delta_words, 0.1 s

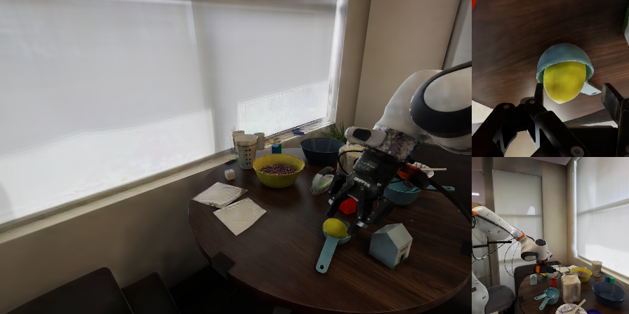R 205 351 411, -51 84 -18, 32 -1 -95, 64. Camera 407, -3 39 92, 100 8 0

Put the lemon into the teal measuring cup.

R right 1 up 7 away 4 tipaway 0 close 1
